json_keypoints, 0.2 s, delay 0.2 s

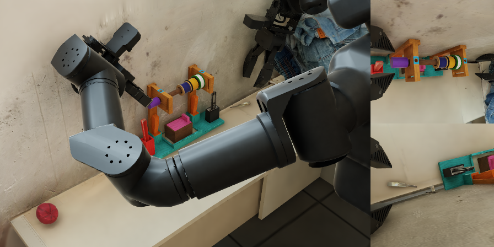R 514 -220 90, 10 33 -94, 97 -26 1, 60. L 513 209 217, 14 -61 -78, -99 -1 -17, 35. Camera -318 775 904, 60 -51 -61, -65 -76 0
{"right": {"points": [501.7, -259.1, 203.2, 475.6, -209.4, 89.9, 552.6, -230.2, 91.1]}, "left": {"points": [496.2, 281.5, 310.4, 485.8, 208.4, 211.8, 540.0, 208.7, 221.2]}}

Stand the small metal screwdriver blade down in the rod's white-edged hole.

{"right": {"points": [503.7, -259.1, 187.5, 475.6, -208.8, 74.8, 553.1, -230.3, 74.6]}, "left": {"points": [496.4, 281.8, 310.0, 485.4, 208.6, 211.5, 540.6, 208.9, 221.0]}}
